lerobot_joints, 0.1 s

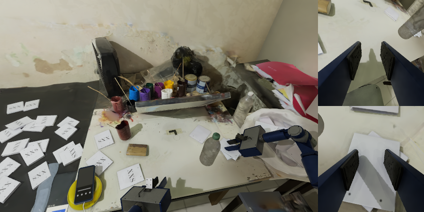R joints -75 59 97 -69 62 81 -76, 582 -388 28, 32 50 -81, 84 -54 0, 40. L joints -46 -113 149 -106 62 40 -45, 378 -12 74, 71 -40 -58, -20 -90 38, 31. Torso joints 554. Base. Camera 115 -3 744, 74 0 -67, 0 -100 0
{"right_j1.pos": -74.6, "right_j2.pos": 59.1, "right_j3.pos": 97.0, "right_j4.pos": -69.0, "right_j5.pos": 62.5, "right_j6.pos": 80.6, "right_j7.pos": -76.4, "right_grip.pos": 46, "left_j1.pos": -45.9, "left_j2.pos": -113.4, "left_j3.pos": 148.5, "left_j4.pos": -105.7, "left_j5.pos": 62.0, "left_j6.pos": 40.4, "left_j7.pos": -44.9, "left_grip.pos": 35, "t1.pos": 554.0, "forward.pos": 0.0, "left.pos": 0.0, "turn_left.pos": 0.0}

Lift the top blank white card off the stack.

{"right_j1.pos": -75.1, "right_j2.pos": 59.0, "right_j3.pos": 97.1, "right_j4.pos": -69.6, "right_j5.pos": 62.6, "right_j6.pos": 80.5, "right_j7.pos": -76.1, "right_grip.pos": 47, "left_j1.pos": -45.8, "left_j2.pos": -113.4, "left_j3.pos": 148.5, "left_j4.pos": -105.7, "left_j5.pos": 62.0, "left_j6.pos": 40.4, "left_j7.pos": -44.9, "left_grip.pos": 35, "t1.pos": 554.0, "forward.pos": 0.0, "left.pos": 0.0, "turn_left.pos": 0.0}
